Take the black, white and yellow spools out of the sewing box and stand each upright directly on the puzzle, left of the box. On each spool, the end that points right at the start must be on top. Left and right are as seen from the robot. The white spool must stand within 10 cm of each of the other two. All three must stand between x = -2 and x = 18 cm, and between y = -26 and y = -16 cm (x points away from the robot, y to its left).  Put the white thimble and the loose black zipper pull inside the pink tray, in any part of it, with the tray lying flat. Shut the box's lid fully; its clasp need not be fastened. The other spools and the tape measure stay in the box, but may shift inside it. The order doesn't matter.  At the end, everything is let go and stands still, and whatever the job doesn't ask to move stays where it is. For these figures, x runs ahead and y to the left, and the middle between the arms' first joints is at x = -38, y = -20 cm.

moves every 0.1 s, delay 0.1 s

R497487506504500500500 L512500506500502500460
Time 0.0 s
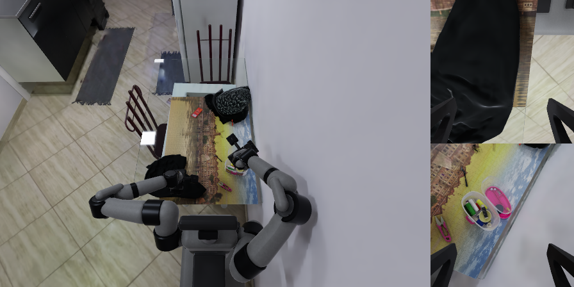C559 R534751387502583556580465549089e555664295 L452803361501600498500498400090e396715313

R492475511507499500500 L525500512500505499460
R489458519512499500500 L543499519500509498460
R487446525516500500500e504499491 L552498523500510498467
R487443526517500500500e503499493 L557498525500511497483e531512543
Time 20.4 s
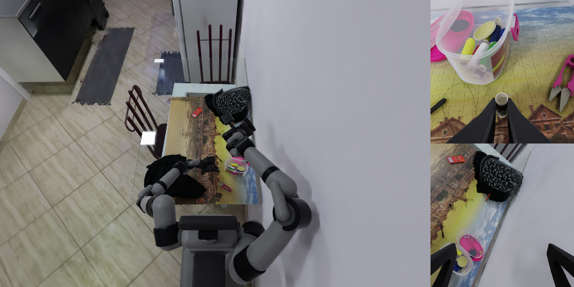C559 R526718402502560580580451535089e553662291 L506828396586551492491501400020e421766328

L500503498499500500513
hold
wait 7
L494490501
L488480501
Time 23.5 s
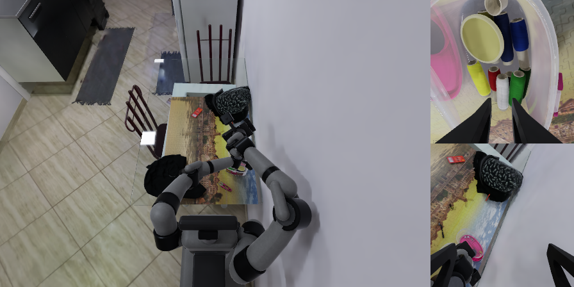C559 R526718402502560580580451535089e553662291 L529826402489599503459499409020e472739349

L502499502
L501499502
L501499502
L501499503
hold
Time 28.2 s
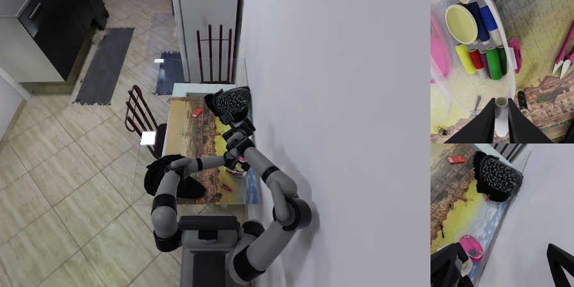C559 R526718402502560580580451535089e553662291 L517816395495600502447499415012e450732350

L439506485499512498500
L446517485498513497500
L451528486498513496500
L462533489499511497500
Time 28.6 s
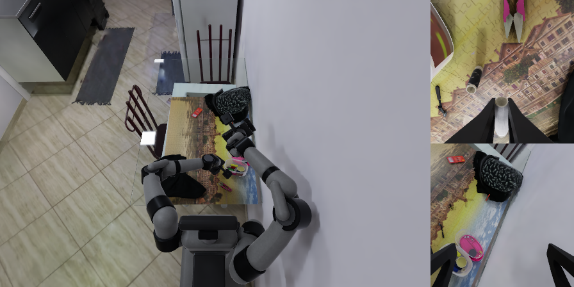C559 R526718402502560580580451535089e553662291 L496822389499600500431500427012e431729345

L471534489499509499500
L487525495503505502500
L496517499506502504500
L501512501507501505500
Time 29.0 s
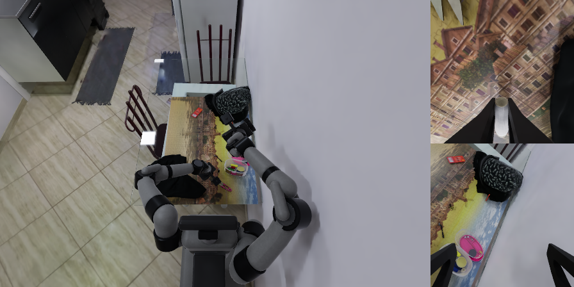C559 R526718402502560580580451535089e553662291 L486833386495600502426498433012e426732343

L505511502507501504500
L504507501505501502514
L503503501502501500512
L502500502501501500506
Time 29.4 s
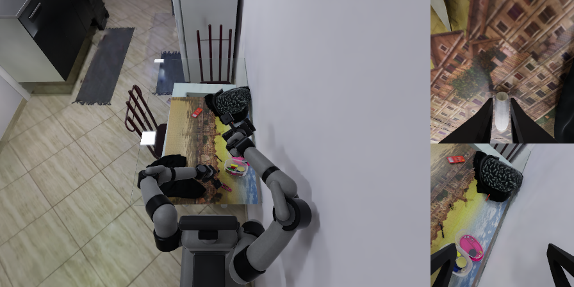C559 R526718402502560580580451535089e553662291 L487836386491599508426499433024e428734343

L502500502
L502500502
L501500501
L500499503505500504500
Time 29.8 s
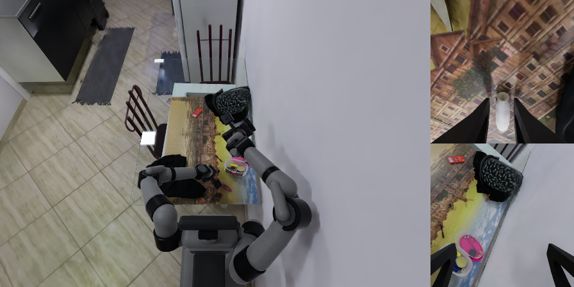C559 R526718402502560580580451535089e553662291 L487836386491599509426499433024e429734344

L499498503510500508500
L500498502514501512500
L502496503517501515500
L502498503515501514500
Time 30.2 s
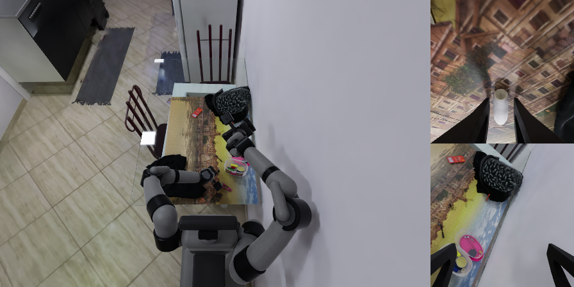C559 R526718402502560580580451535089e553662291 L485836387475593528426500433024e434735345

L504500502512501511500
L501499504507500506495
L502499500502500501495
L499499500500500500495
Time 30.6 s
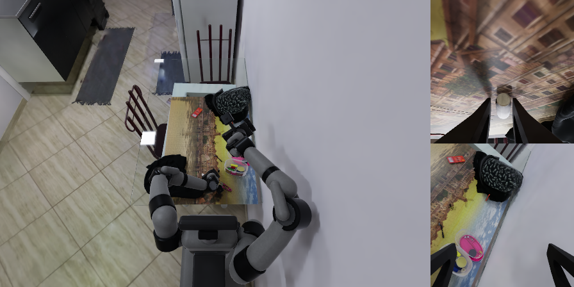C559 R526718402502560580580451535089e553662291 L486836388467586538425500434019e441736347

L499500500500500500495
L499500500500500500495
L500499500500500500495
L500500500500500500495
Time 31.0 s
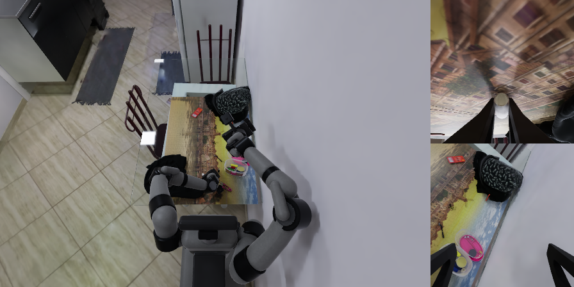C559 R526718402502560580580451535089e553662291 L486836388467586538425500434013e441736347

L500500500500500500495
L500500500500500500495
L501494499498498497508
L502487499496497493500
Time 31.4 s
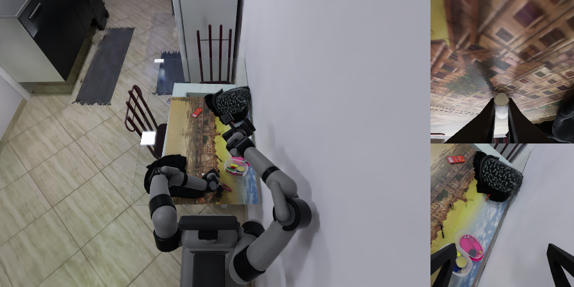C559 R526718402502560580580451535089e553662291 L487836387468587537425500433012e439735346

L502487501492494485500
L501491502490491480500
L498494501489489478500
L500498495487489478500
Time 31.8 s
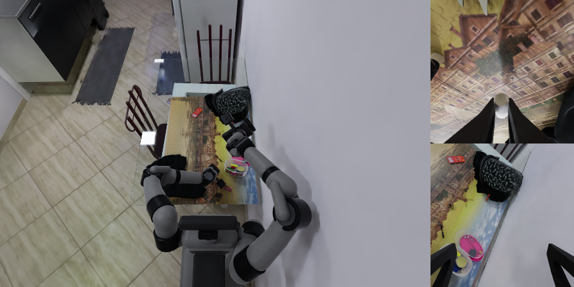C559 R526718402502560580580451535089e553662291 L490829389490597523434511426013e429734343

L500498494487490478500
L502496497488490477500
L503496497487490477500
L502496496487489477500
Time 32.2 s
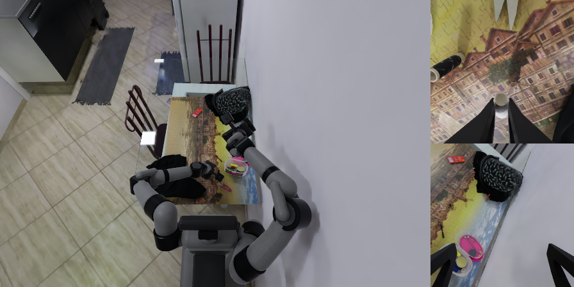C559 R526718402502560580580451535089e553662291 L492826388520598506449516415013e418737338

L505498496487489477500
L506500496488490477500
L507502497488490477500
L506504497487490478500
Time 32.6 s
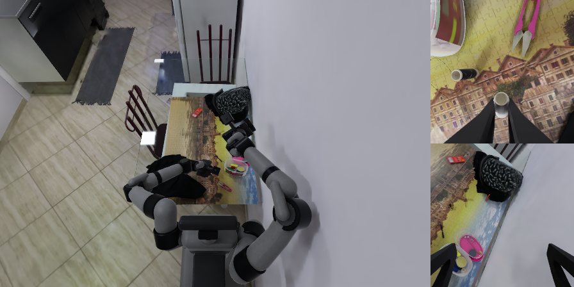C559 R526718402502560580580451535089e553662291 L497824387552585495467515407013e413744332

L507503498487489477500
L509502498487490477500
L508503498487490478500
L509503498488491479500
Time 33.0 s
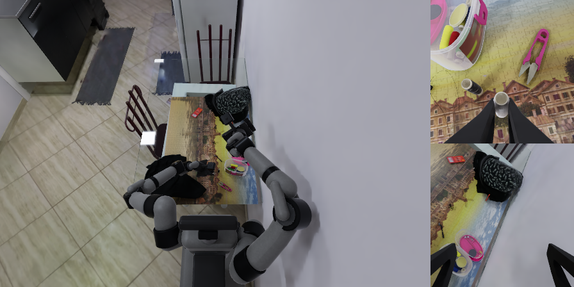C559 R526718402502560580580451535089e553662291 L499824388577563492485506401013e412753328

L508509496492495486500
L506516496495497492500
L504513498497499496500
L503509499
